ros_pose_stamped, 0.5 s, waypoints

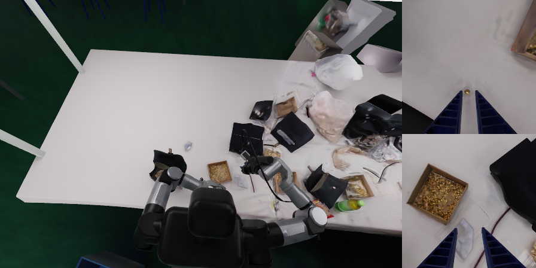R 400 -241 205, 36 35 -87, 71 -71 0, 36. L 219 -44 26, 16 13 -98, 62 -79 0, 21. Camera 18 12 1338, 46 2 -89, 7 -100 1
right_pose: {position: {x: 0.3996, y: -0.2408, z: 0.2052}, orientation: {x: -0.892, y: -0.371, z: -0.239, w: 0.097}}
right_gripper: {position: 0.0364}
left_pose: {position: {x: 0.2187, y: -0.0444, z: 0.0255}, orientation: {x: -0.940, y: -0.324, z: -0.097, w: 0.035}}
left_gripper: {position: 0.0207}

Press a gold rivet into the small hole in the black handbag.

right_pose: {position: {x: 0.3994, y: -0.2408, z: 0.2051}, orientation: {x: -0.892, y: -0.371, z: -0.239, w: 0.097}}
right_gripper: {position: 0.0361}
left_pose: {position: {x: 0.2135, y: -0.0450, z: 0.0218}, orientation: {x: -0.939, y: -0.328, z: -0.097, w: 0.035}}
left_gripper: {position: 0.0199}
